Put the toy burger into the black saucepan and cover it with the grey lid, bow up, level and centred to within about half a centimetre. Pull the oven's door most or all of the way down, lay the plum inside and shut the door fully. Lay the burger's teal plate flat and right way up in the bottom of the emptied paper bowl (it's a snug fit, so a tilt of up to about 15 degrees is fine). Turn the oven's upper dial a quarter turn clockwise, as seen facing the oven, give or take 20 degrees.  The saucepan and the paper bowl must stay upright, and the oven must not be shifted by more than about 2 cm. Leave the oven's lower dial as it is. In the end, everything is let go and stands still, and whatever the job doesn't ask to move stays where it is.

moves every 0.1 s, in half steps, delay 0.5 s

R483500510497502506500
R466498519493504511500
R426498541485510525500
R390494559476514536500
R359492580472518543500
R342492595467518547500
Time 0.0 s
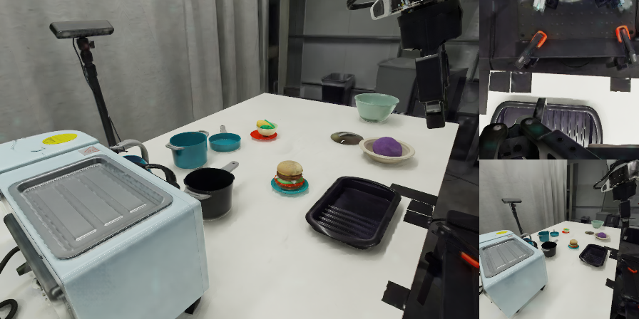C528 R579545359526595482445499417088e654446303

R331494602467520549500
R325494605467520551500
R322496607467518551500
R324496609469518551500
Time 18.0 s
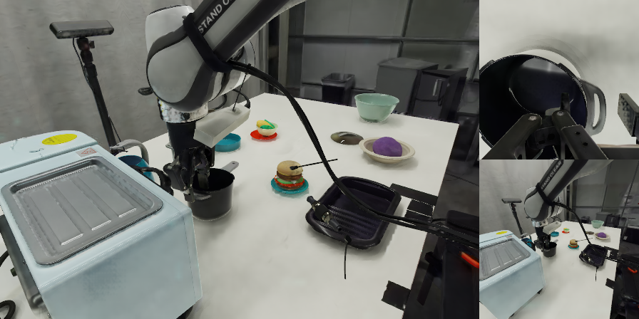C528 R477591381504600502454503411049e571473330

R486508501495500508475
R492508499496500504479
R496508500498498502479
R496508498500498502479
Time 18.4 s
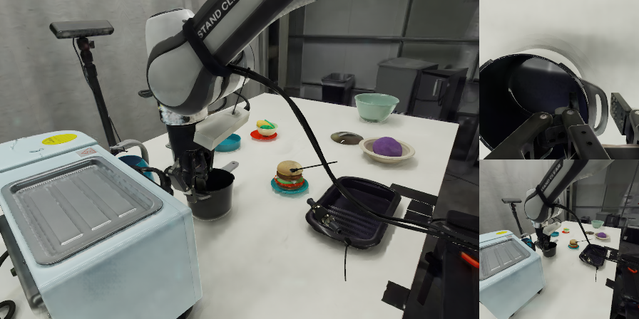C528 R477592381504600502454503411030e570474331

R498508498
R500508498
R502508498
R502508498
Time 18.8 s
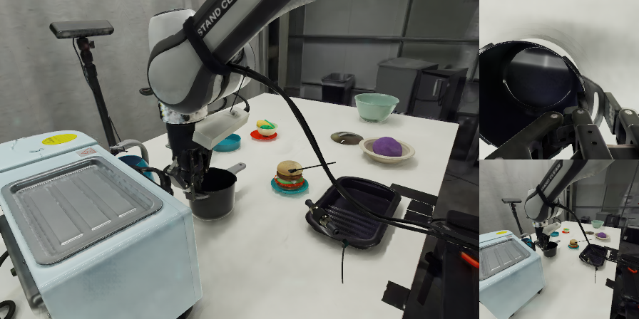C528 R475591382501600501453501412021e571474332

R502508498
R502508498
R502508498
R502508498
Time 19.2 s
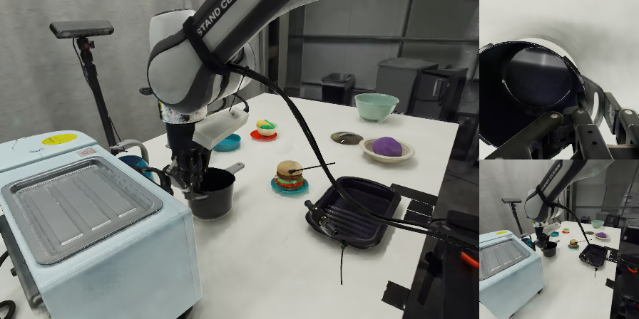C528 R474591382499600500454500411021e570474332

R498506504500512498490
R491504509500524498490
R482502520500542498490
R477500530500556498490
R478500538500566496490
R482500542501570494490
R485500545499572492490
R487500547499572492490
R491500549499570492490
R495500552501570492490
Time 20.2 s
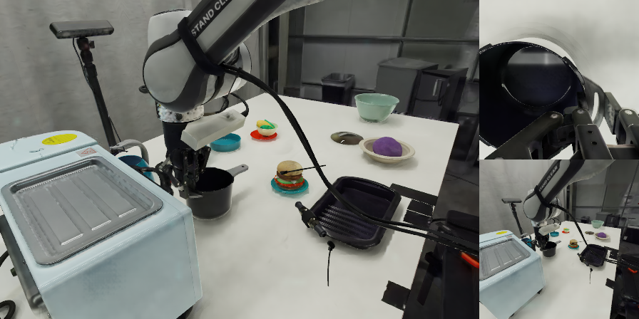C528 R471591384497600500438498422021e569476332

R499498546501558490490
R502498538501548490490
R506498525499532490490
R509498515499520492490
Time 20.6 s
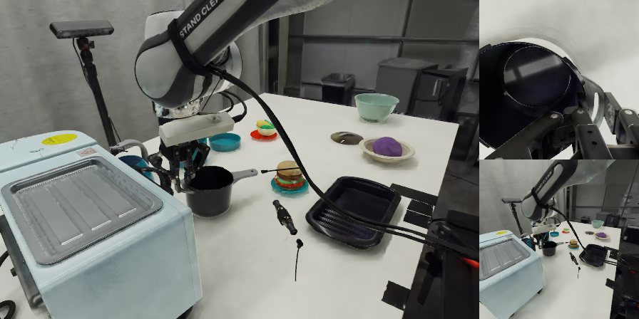C528 R467592390496600500415497448021e566481334

R511498509501512492523
R513498507501508492523
R514498505501508492523
R512492505501506492514
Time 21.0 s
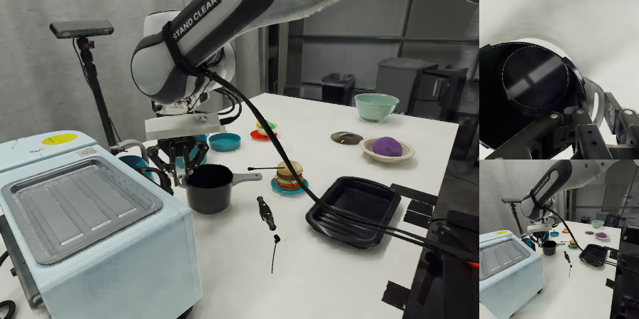C528 R465592395497600500404497472021e564485335

R506482503501504494505
R502478500
R500482498
R502492498
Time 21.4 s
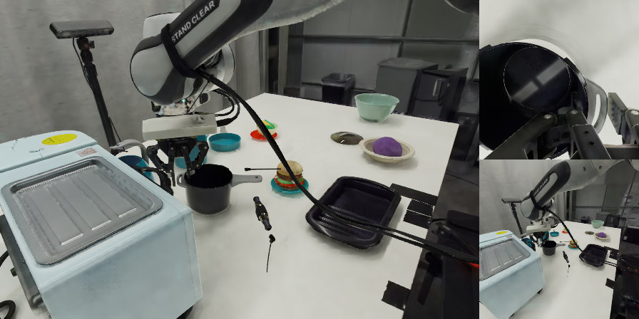C528 R466593396498600500403498476034e563487336

R504498498
R506500499
R506500501
R506500501
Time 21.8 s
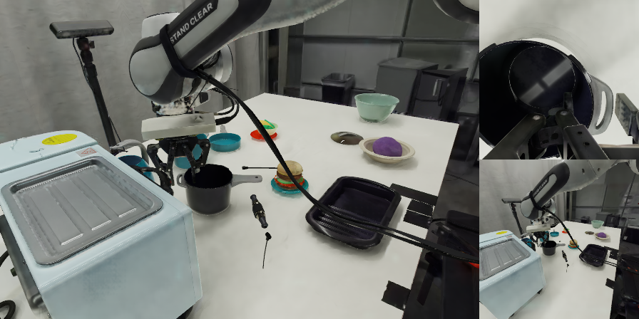C528 R466592397500600500402500478044e563488336

R506500501
R506502501
R506502501
R504500500
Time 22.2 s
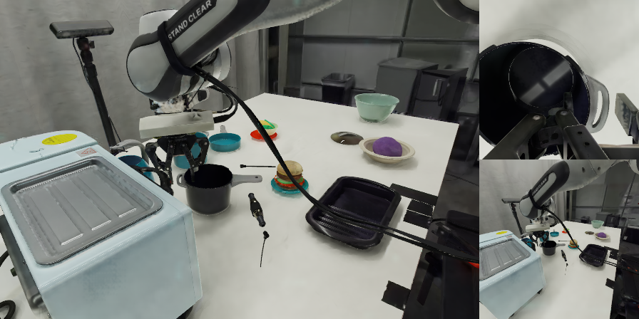C528 R466591397500600500402500478044e563488336

R504500498
hold
hold
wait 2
R498496498
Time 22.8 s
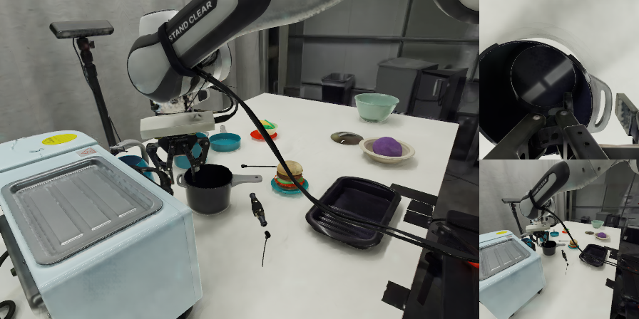C528 R467592397501600500402501478044e563488336

hold
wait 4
R506502503
R512502505
R514500505
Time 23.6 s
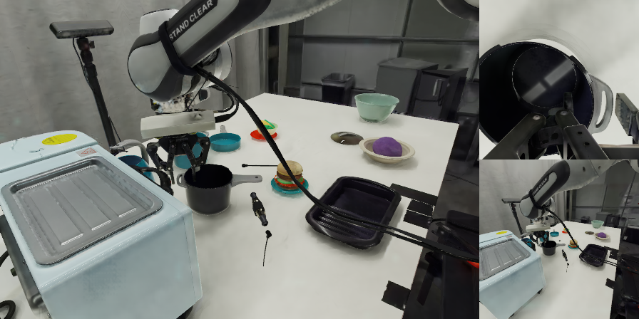C528 R467591397501600500402501478044e563487336

R515500508
R513498507
R511500507
R507500507
R503500506
R499500506
R499500506
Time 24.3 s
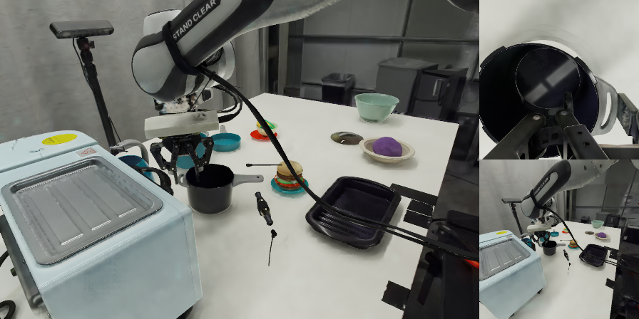C528 R469592397501600500402501479044e563486336

R500500504
hold
hold
hold
